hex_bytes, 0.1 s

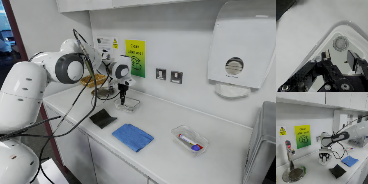R -125 545 959, -12 99 -2, -11 1 99, 38. Camera 574, -1 43 90, 100 2 0

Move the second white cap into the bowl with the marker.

7FF801806800800800913
